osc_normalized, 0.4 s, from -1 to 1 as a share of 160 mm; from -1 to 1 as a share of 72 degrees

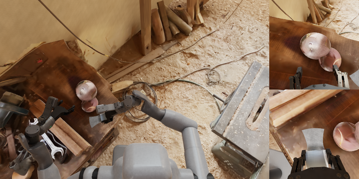R 311 243 123, -20 70 -68, 95 32 6, 47. L 361 438 187, 76 -30 -58, -35 -93 3, 72. Camera 69 53 1215, 36 1 -93, 4 -100 1

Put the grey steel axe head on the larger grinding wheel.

[0.001, 0.045, -0.187, -0.008, 0.000, 0.016, 0.94, 0.000, 0.000, 0.000, 0.000, 0.000, 0.000, -1.00]
